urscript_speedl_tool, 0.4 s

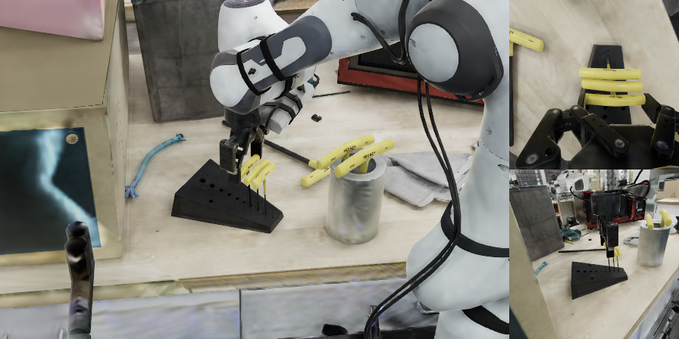R -16 882 1137, 1 100 0, -47 0 -88, 79. Camera 996, 0 61 79, 100 0 0

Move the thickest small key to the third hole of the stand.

speedl(in_tool([-0.014, 0.000, -0.081, 0.00, 0.00, 0.00]), a=5)
rq_move(142)
